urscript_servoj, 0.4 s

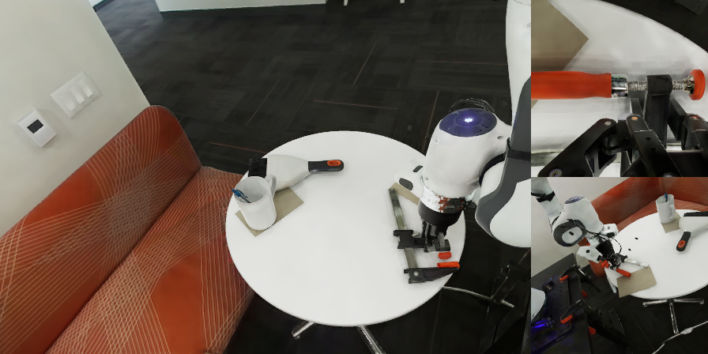R joints 13 38 3 -149 10 188 -22, 369 89 12, 0 0 -100, -44 90 0, 29. Camera 362 531 699, 49 -49 -72, -82 -53 -20
servoj([0.2218, 0.6555, 0.0472, -2.6058, 0.1696, 3.2785, -0.3893])
rq_move(171)

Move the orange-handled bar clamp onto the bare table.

servoj([0.2271, 0.5349, 0.0455, -2.6618, 0.1701, 3.2078, -0.3894])
rq_move(255)
